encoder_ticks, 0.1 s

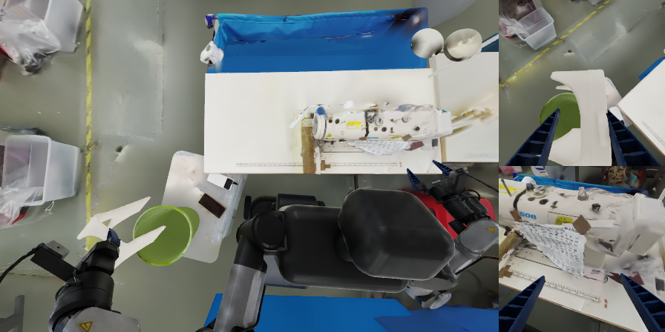R joints 34 -28 -55 -124 84 -73 39, 244 -421 237, 75 29 -59, 37 -93 1, 101. L joints 104 37 108 -94 -55 -80 -85, -38 626 561, 35 51 -79, 81 -59 -2, 58. Camera 156 220 1113, 6 5 -100, 7 -100 -5
2435,1725,1420,639,3007,1220,2489,101,3233,2473,3280,983,1419,1139,1081,58

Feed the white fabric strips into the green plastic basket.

2435,1725,1420,639,3007,1220,2489,101,3334,2460,3212,1041,1466,1154,1085,18
